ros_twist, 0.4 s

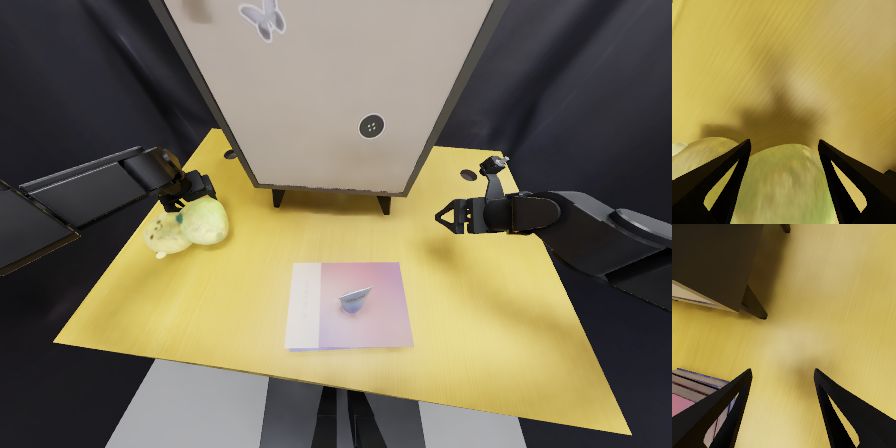R 450 -244 137, 48 27 -84, 17 -96 -21, 70. L 553 426 50, 14 8 -99, 53 -85 0, 78. Base. Camera 221 24 503, 50 0 -87, 0 -100 0

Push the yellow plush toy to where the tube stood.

right_twist: {linear: {x: 0.000, y: 0.000, z: 0.000}, angular: {x: 0.00, y: 0.00, z: 0.00}}
right_gripper: {position: 0.070}
left_twist: {linear: {x: -0.121, y: -0.049, z: 0.002}, angular: {x: -0.05, y: 0.05, z: -0.19}}
left_gripper: {position: 0.079}
cmd_vel: {linear: {x: 0.000, y: 0.000}, angular: {z: 0.000}}
